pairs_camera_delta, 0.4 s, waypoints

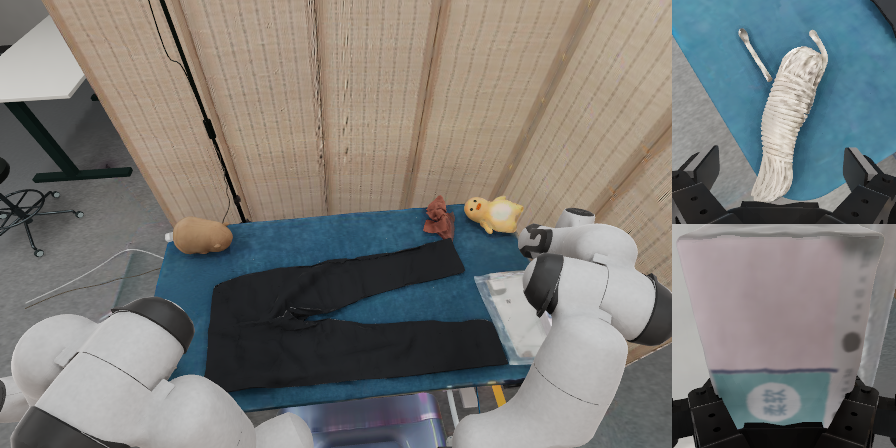R 697 246 1123, 4 85 52, 100 -5 0, 63. L -585 446 933, 16 36 92, 89 35 -30, 85. Camera 1098, -3 -63 -78

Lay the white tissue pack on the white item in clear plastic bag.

R: position x=+6 y=+9 z=+14 rotation rx=-0.9 ry=-2.0 rz=-1.6 grip=-39 | L: position x=-15 y=+7 z=+3 rotation rx=+0.3 ry=+0.4 rz=-0.8 grip=+1
